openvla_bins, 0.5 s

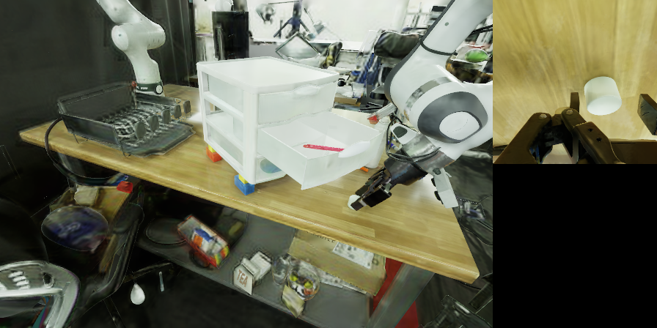R 293 94 627, -47 64 61, -52 36 -77, 57. Camera 438, 2 -84 -54

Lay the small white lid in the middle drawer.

128 128 128 128 129 129 0
